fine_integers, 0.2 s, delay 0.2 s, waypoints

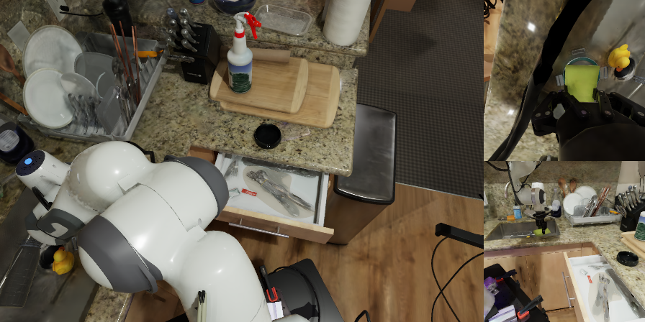R 530 295 147, -3 -2 -100, 15 99 -2, 57. Camera 48 -5 1073, 47 -18 -87, -38 -92 -1
53010,29496,14672,-2404,-31059,316,5735

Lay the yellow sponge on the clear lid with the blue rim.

54286,32645,5688,-1817,-31321,-36,1758
